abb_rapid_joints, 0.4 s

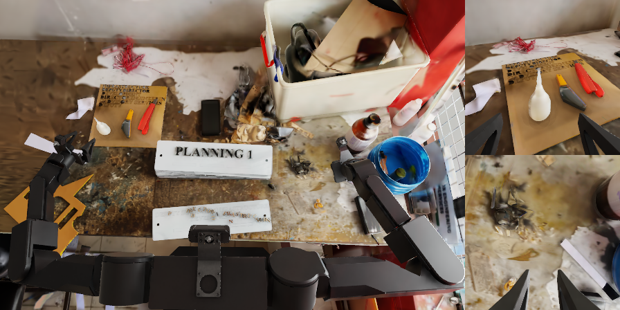R joints -47 84 57 -111 -82 -9 59, 374 -419 157, 37 8 -92, 29 -96 3, 26. L joints 10 -61 -9 70 57 -34 -5, 489 496 123, 90 -35 -25, -36 -93 0, 75. Camera -7 -44 1234, 37 -1 -93, 1 -100 1
T_ROB_R: MoveAbsJ [-46.5,84.5,57.2,-110.8,-82.1,-8.9,59.1], vmax, fine, tool0;
T_ROB_R: g_MoveTo 26.2;
T_ROB_L: MoveAbsJ [10.3,-60.8,-9.4,69.6,56.8,-34.0,-5.1], vmax, fine, tool0;
T_ROB_L: g_MoveTo 74.7;

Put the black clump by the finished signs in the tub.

T_ROB_R: MoveAbsJ [-39.0,70.5,53.3,-124.6,-71.0,-25.2,67.5], vmax, fine, tool0;
T_ROB_R: g_MoveTo 27.4;
T_ROB_L: g_MoveTo 75.3;
